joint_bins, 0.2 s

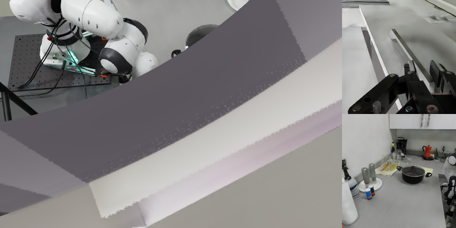R joints -32 95 -7 -84 -72 119 89, 149 -391 -265, -70 -60 -39, 31 24 -92, 28. Camera 366 -777 1100, 4 38 -92, 100 -9 0

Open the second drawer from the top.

130 126 127 126 130 129 138 81
